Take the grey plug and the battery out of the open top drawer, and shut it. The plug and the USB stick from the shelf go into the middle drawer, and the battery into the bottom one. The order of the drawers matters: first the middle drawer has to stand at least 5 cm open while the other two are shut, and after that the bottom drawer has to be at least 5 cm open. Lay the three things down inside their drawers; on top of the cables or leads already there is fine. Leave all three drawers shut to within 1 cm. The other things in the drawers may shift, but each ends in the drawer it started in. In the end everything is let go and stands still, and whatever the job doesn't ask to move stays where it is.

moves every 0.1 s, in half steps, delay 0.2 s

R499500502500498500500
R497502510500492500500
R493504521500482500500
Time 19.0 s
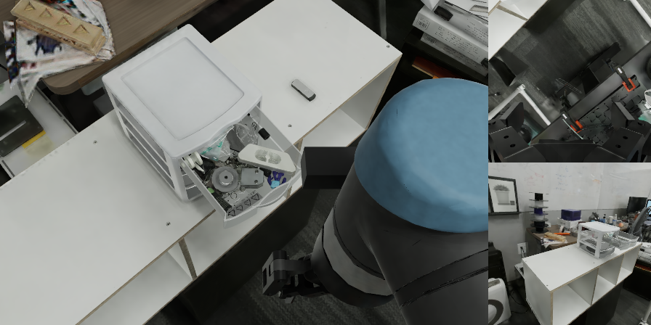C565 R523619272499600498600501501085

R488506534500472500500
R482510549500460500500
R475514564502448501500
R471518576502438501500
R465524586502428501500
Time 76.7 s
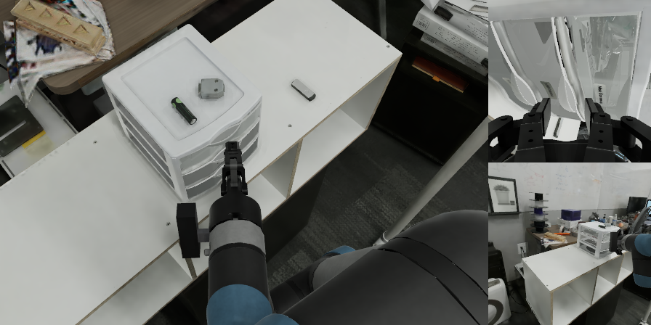C565 R496667337495535594498406534035

R498498499500500500479
R498498499502500501486
R498496499502500501486
R497496501502500501486
hold
hold
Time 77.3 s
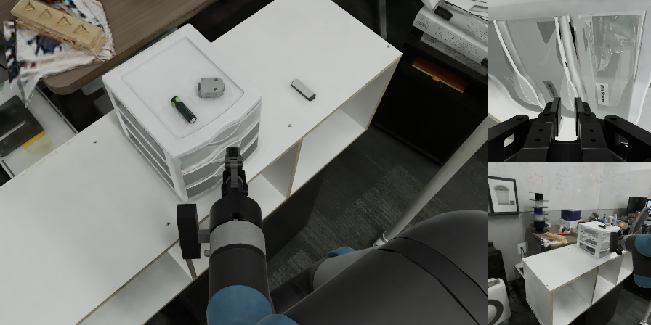C565 R496667337495535594498406535014

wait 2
R508500493
R516500484
R524502474
R530502467
R534500464
R535500462
R535500462
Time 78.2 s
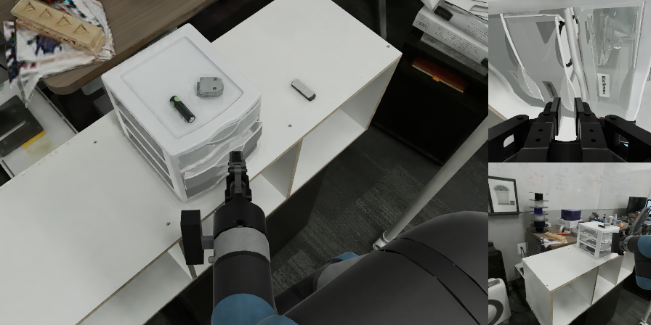C565 R498667334495534594499406534014

R530500467
R529500468
R527500472
R526500474
R524498474
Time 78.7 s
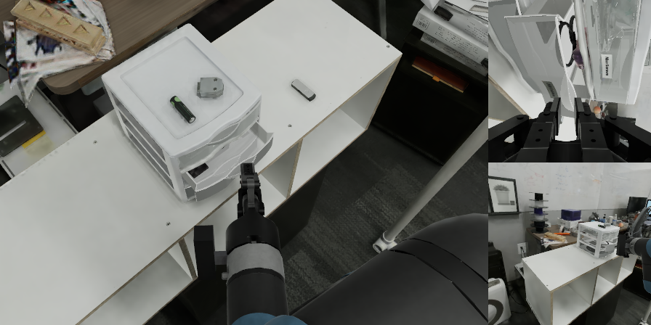C565 R502667329495534594499406534014

R523498476
R522498478
R520500481
R517500482
R516500484
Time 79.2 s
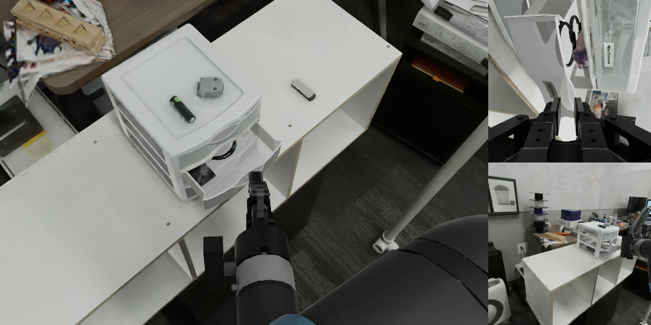C565 R506667326495534594499406534014

R515500485
R514500487
R513500489
R513500489
R510500490
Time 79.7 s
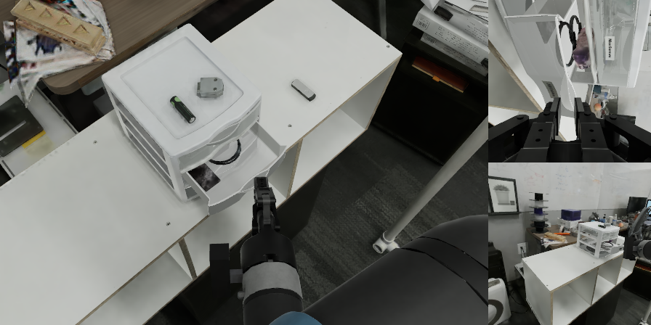C565 R508667323495534594499406534014

R509500491
R509500491
R509498491
R509498491
R508498493
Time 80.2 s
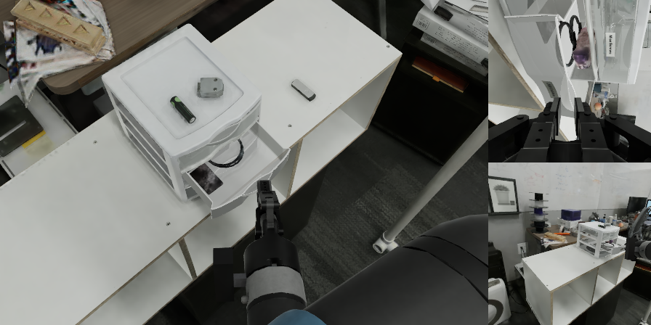C565 R509667322495534594499406534014

R508500493
R508500493
R508500493
R508500493
R508500493
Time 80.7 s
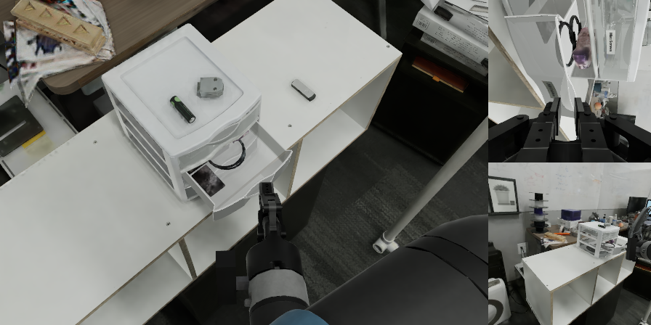C565 R509667321495534594499406534014

R508500493
R507500495
R506500497
R505500498
R504500497
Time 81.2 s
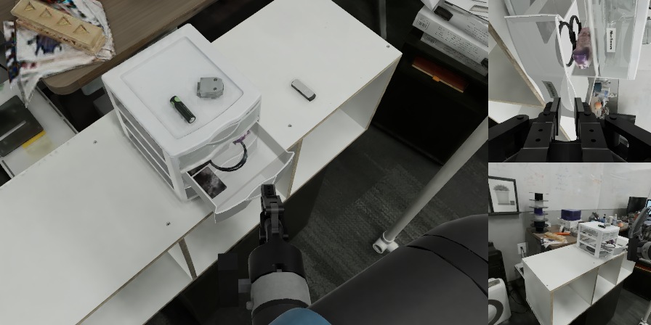C565 R510667320495534594499406534014

hold
hold
hold
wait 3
R499500502500500500518
R500500500500500500518
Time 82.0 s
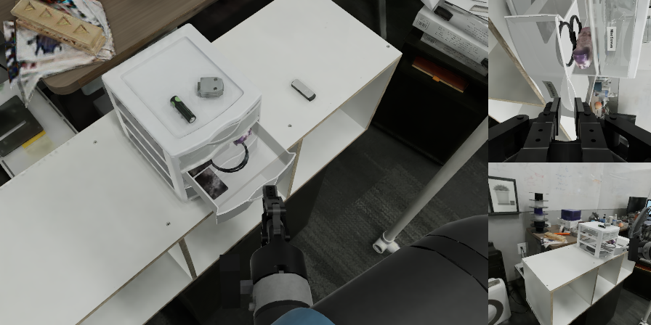C565 R511667320495534594499406534014

R500500500500500500518
R500500500500500500518
R505498491487502499511
R511498481473506499500
R516498472462508499500
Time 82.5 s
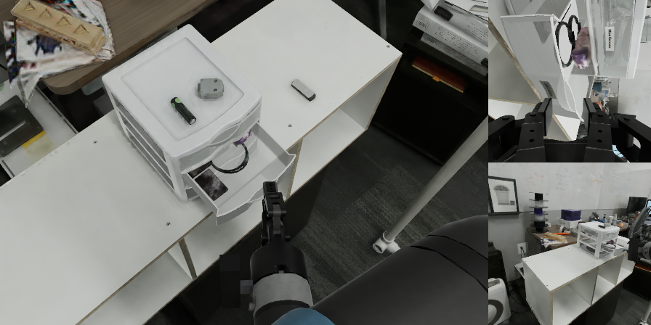C565 R511667320495534594499406534032

R519498462453512499500
R521492475449516506500
R521486487447522514500
R521480500445526520500
R520476509445528524500
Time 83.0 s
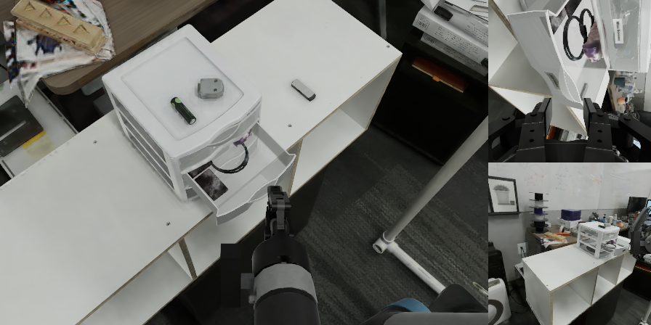C565 R513665317499551586501414551032

R519472515446530527500
R520470518448532528500
R519468520447532530500
R518466521447532530500
R512468523447532530500
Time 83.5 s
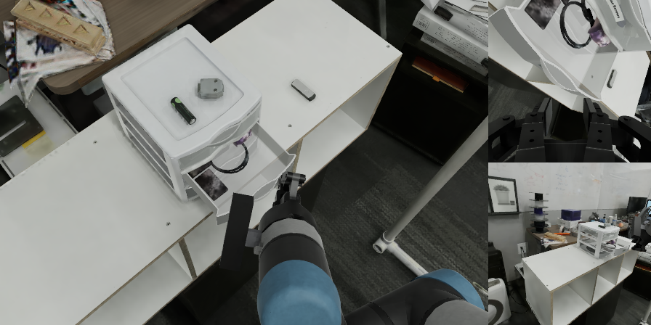C565 R516662319503573568520433571032

R509468525447532530500
R503470527447532530500
R499470530447532530500
R498470531447532530500
R496470532447532530500
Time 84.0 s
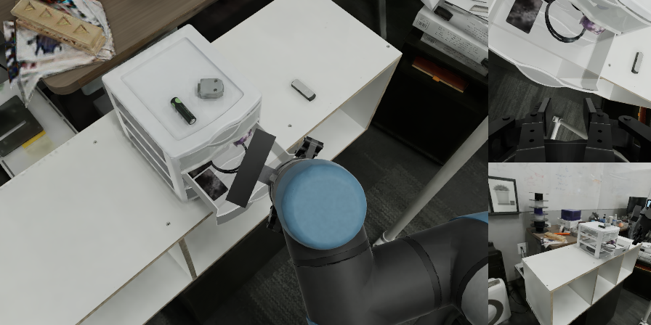C565 R517658322500589545541459582032

R496470532447532530500
R496472532447532530500
R497480526458524522500
R497488517472516514500
R499494511482510508500
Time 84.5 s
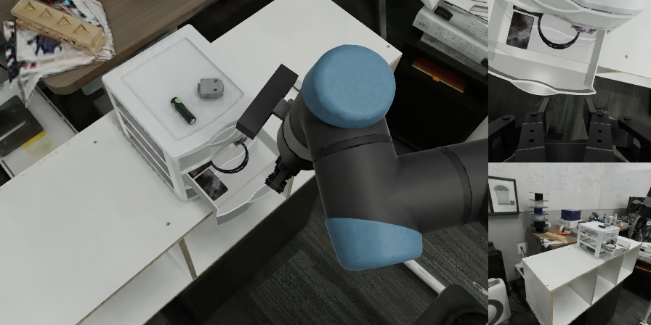C565 R517653327491597520558489580032

R500500504491506504500
hold
hold
hold
hold
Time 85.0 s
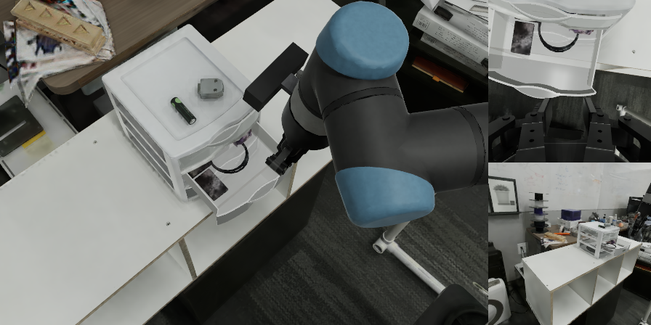C565 R517651329487598512563499577032

hold
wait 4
R501500514
R506506554499502497500
R514520609496506495500
R529538670493510492500
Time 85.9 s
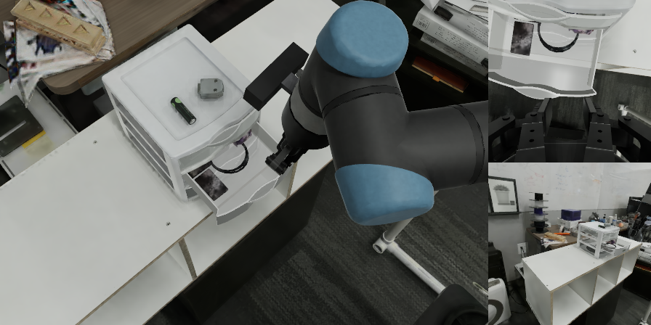C565 R517652329486598511564500577032

R541564720491516491500
R555592753490518490500
R547580703491514491500
R554598702491516491500
R559610689491514491500
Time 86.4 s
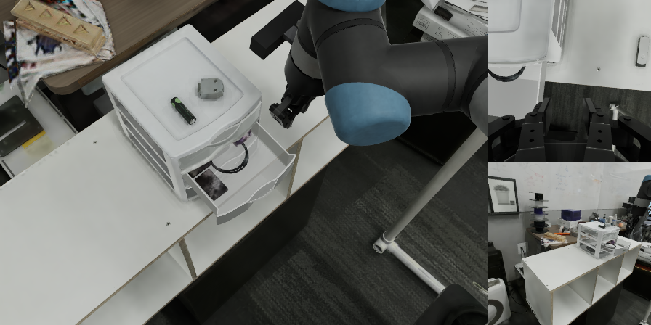C565 R521658355491599509568500573032

R560614676491514491500
R551600641492512493500
R537572597496508495500
R523546557497506498500
R514524528
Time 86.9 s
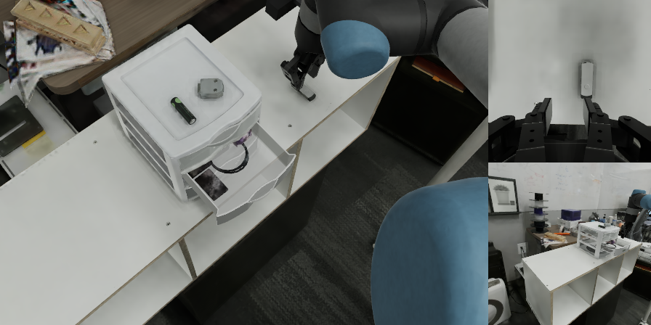C565 R529673382496600505573500569032

R507512513
R503506506
R503504502
hold
hold
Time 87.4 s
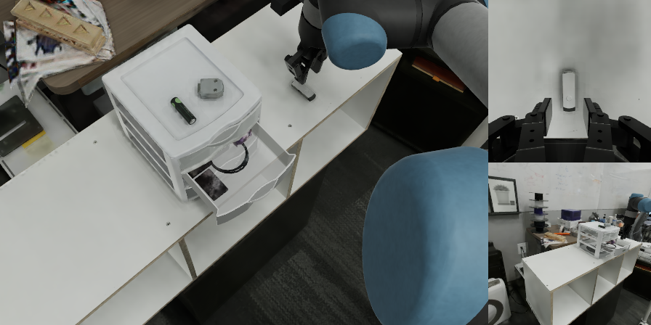C565 R531677387496600504574500567032

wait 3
R500526500500498500500
R500576500500494500500
R500602500500494500500
R499592497500494500500
R499566497
R499540497
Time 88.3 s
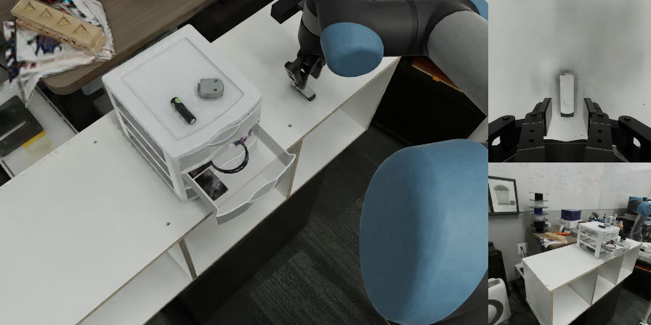C565 R531684388496600504573500568032

R499522497
R499512497
R499508497
R499504497
hold
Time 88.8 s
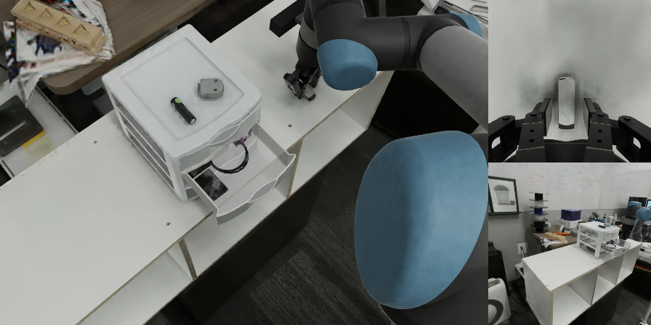C565 R531690388496600504572500569032

hold
hold
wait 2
R499498502500500500468
R499498502500500500468
R500498500500500500468
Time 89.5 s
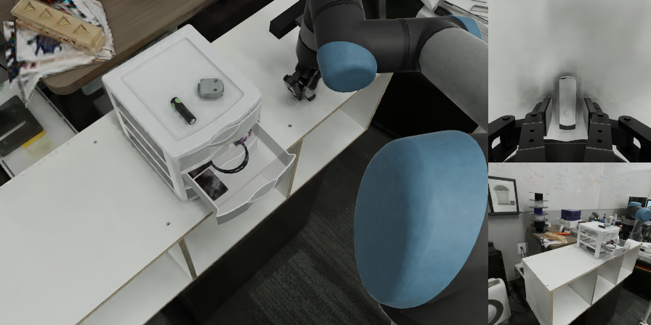C565 R531691387496600504572500569032

hold
R499496502500500500482
R499496502500500500484
R499484502500500500484
R499474502500500500484
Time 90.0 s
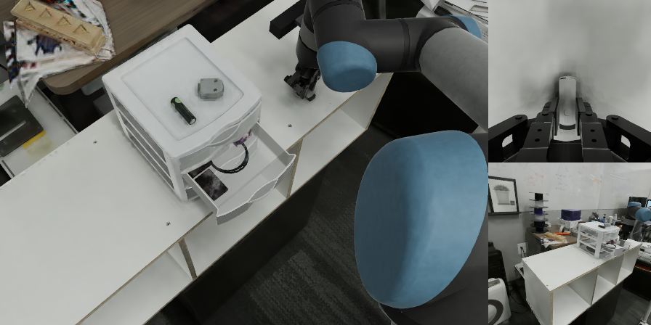C565 R531691387496600503572500569016

R500462500
R500454500
R499458502
R499466502
R499476502
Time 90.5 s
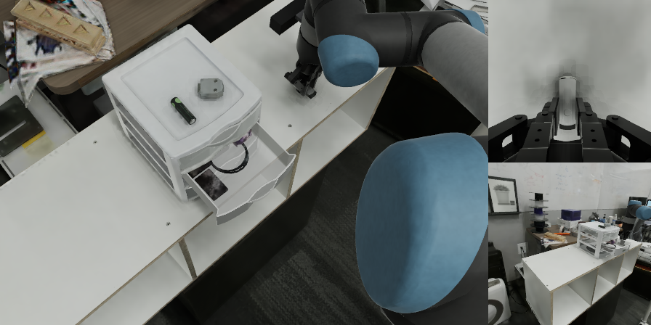C565 R531688387496600503572501569016

R499484502
R499488502
R499490502
R499492502
R499494502
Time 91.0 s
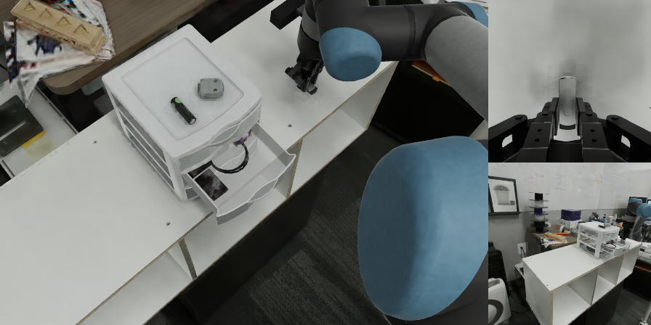C565 R531685387496600503572501569016

hold
hold
hold
hold
hold
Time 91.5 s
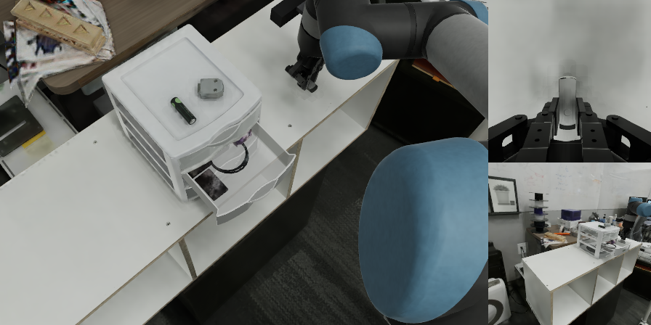C565 R531684388496600504572500569016

R497490485
R490456448502502501490
R481416395505504503490
R474382338506504506490
R470368300508506507490
R472378289508506507490
R478406318506504506490
R487440369504504505490
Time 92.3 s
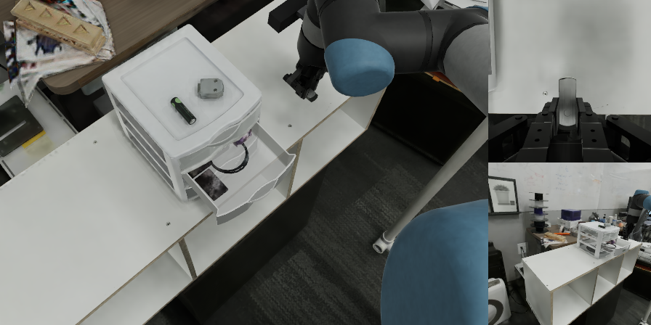C565 R528670371495600506574500568016

R493468418
R496486454
R498496478
R500502488
R498504495
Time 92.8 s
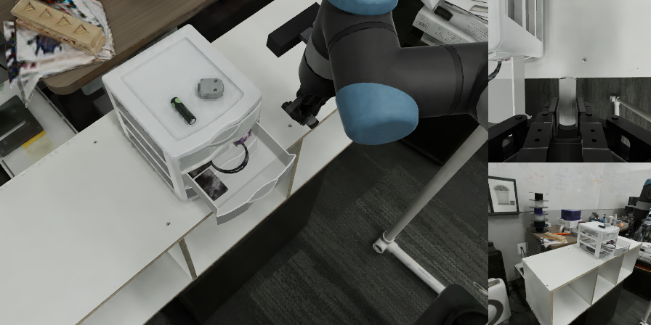C565 R526660353492599509575500566016

R501504498
hold
hold
hold
hold
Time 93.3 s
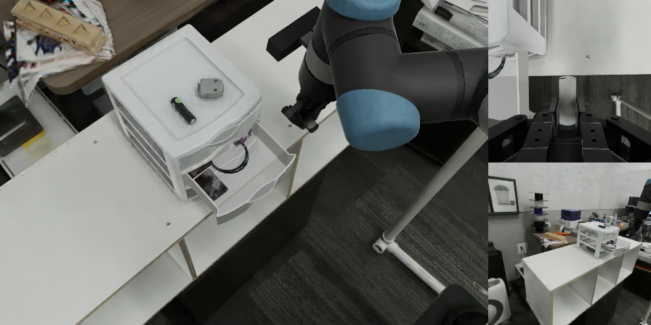C565 R526661351492599509575500566016

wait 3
R462496474
R384488405502500501490
R316482330503502502490
R332482342
R346484338
R399490386
R437494424
R467496456
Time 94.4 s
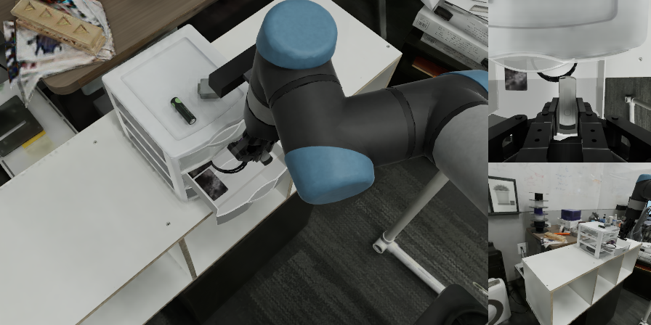C565 R505659333492599510575500566016

R484496475
R493498487
R498498492
hold
hold
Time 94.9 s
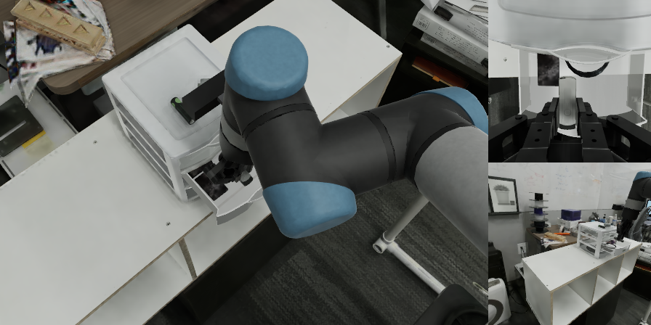C565 R499658326491599510575500566016

hold
R503500504
R503500504
R503500504
hold
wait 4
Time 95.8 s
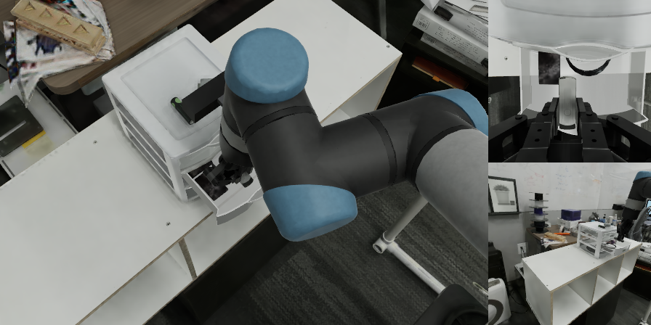C565 R499658326491599510575500566016

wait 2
R496532503
R496590503
R496620503
R498608499
R499578497
R500546496
R500524496
R500514496
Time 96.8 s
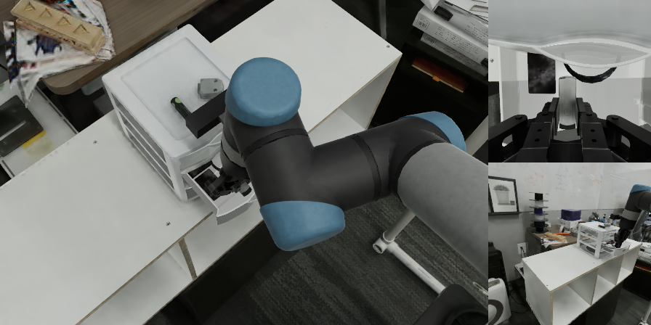C565 R499671327491599511576500566016

R500508496
R500506496
R499502497
hold
hold
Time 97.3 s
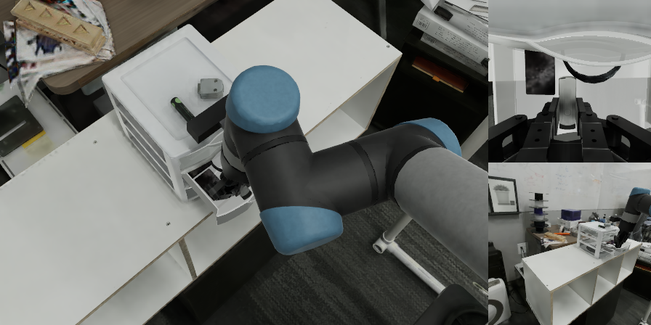C565 R499673326491599510576500566016

hold
R498498499502498501524
R498498499500498500524
R498498499500498500524
R498496499500500500524
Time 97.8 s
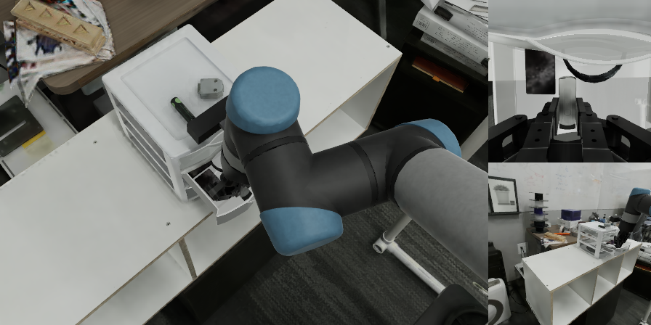C565 R499673326491599510575500566016

R500484500500500500516
R499472502
R499460502
R501454503
R501460503
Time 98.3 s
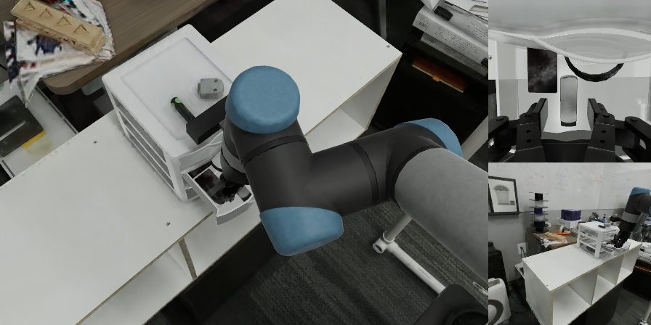C565 R499672326491599510575500566040

R501458503
R501456503
R500452504
R500448504
R500456504
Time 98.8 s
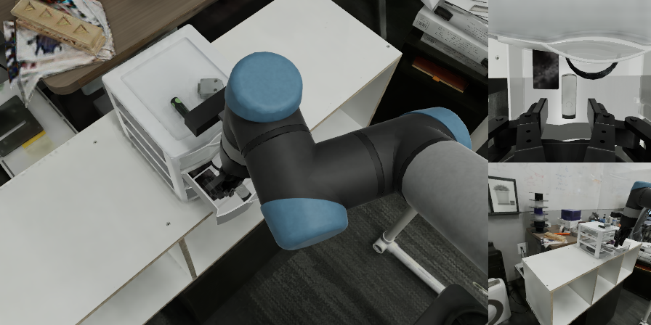C565 R499667326491599510575500566040

R502456505502490501500
R502456508502480501500
R506454510502472501500
R508452511502468501500
R508450514502464501500
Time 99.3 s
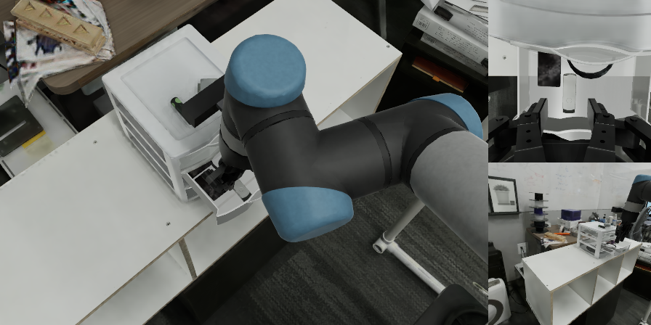C565 R499661326491599510573500569040

R510450515500464500500
R510448515500462500500
R510448515500462500500
R510448515500464500500
R510448515502462501500
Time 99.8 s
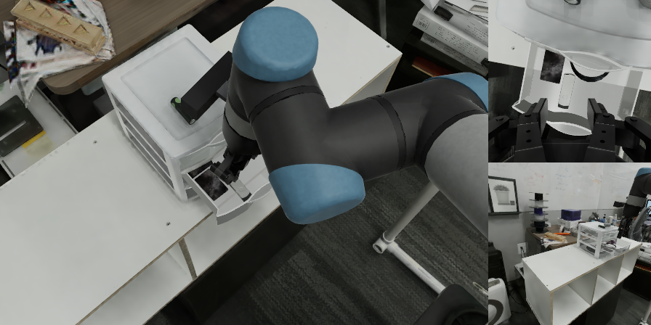C565 R499654327489599508558500581040

R510448515502462501500
R511450513502462501500
R511448513502462501500
R511448513500462500500
R511448513500464500500
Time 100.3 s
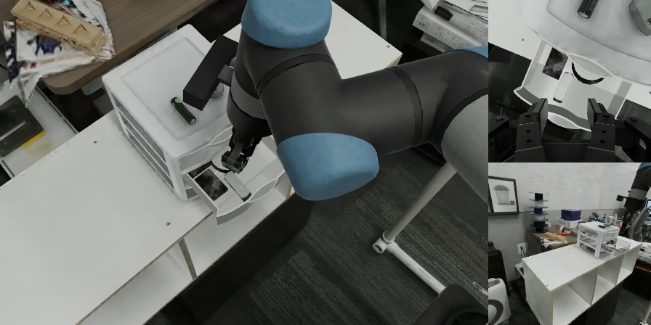C565 R500647329488599505541500591040

R509460512500472500500
R508472511502482501500
R505482507502490501500
R505488507
R504492505
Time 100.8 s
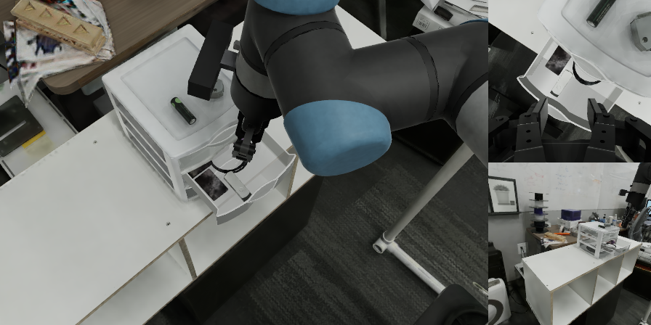C565 R501641330487599503525500597040

R504492505
R503494504
R503496504
hold
hold
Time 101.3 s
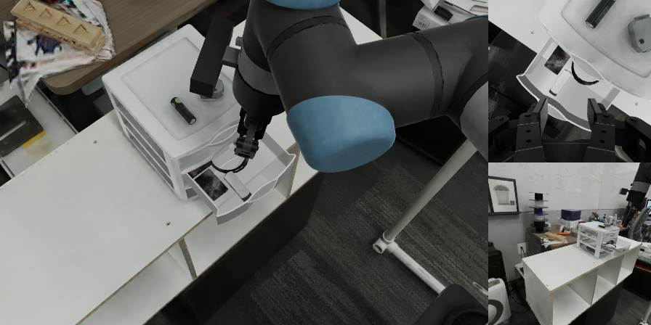C565 R502640330486599503523500597040

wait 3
R494498510500498500500
R479490541500488500500
R458480582498476499500
R438476619498466499500
R425476641498458499500
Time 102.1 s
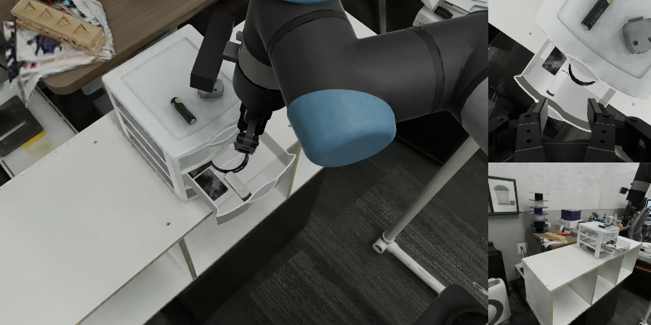C565 R501639333486599504522499597040

R422482642498456499500
R432490618500462500500
R450498580500474500500
R469504547500484500500
R480506523498492499500
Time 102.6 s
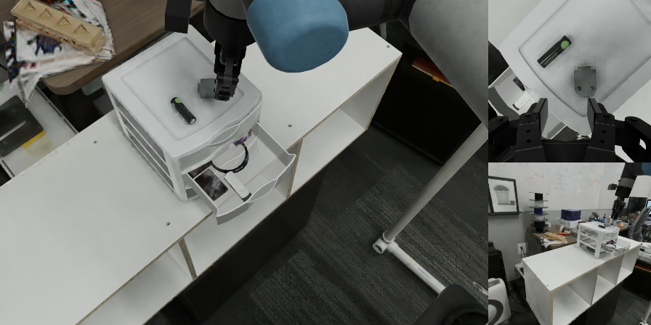C565 R492635352486599501503500600040

R488508509
R492508502
R496508500
R497506498
R498504499
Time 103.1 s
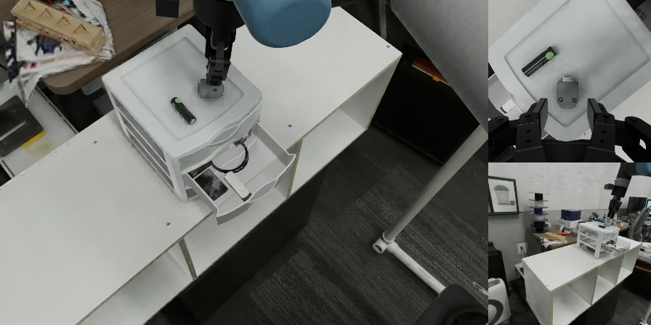C565 R489635356486599500499500600040

hold
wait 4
R497520501
R491560500502502501500
R488582500
R489574499
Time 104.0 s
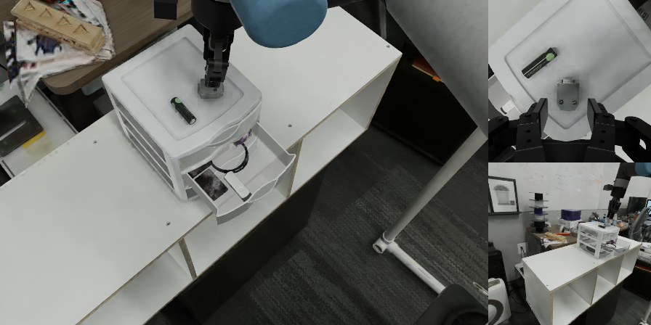C565 R489636356487599499498500600040

R492556498
R497534498
R497520498
R499512497
R499508497
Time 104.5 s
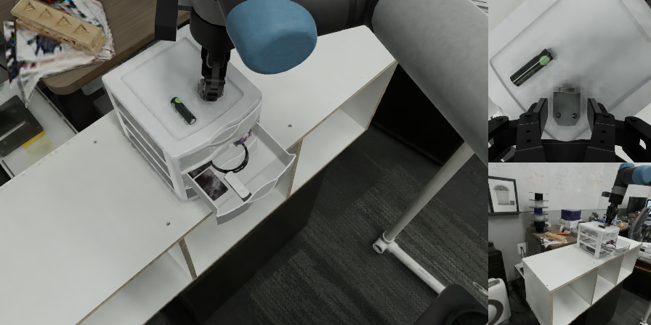C565 R487645356486599500499499600040

R499506497
hold
hold
hold
hold
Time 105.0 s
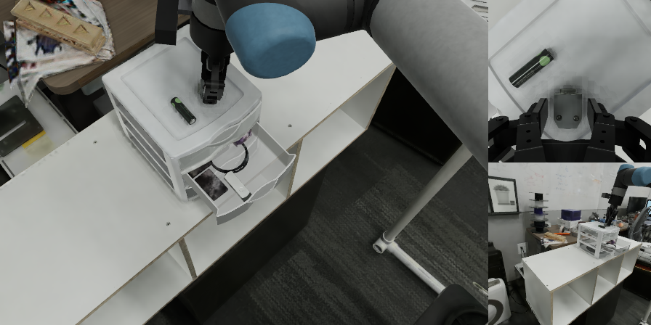C565 R487646356486599500499500600040

hold
R499498502500500500460
R499498502500500500460
R500496500500500500460
R502496501
R502496501500500500474
